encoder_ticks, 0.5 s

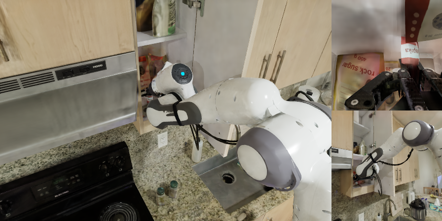R joints 19 15 -10 -107 -1 172 7, 783 133 700, 76 9 -64, -12 99 0, 16. Camera -60 385 1276, 74 -29 -61, -37 -93 0
2264,2218,1935,826,2032,4009,2122,16

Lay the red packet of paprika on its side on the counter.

2269,2183,1931,828,2024,3971,2125,0
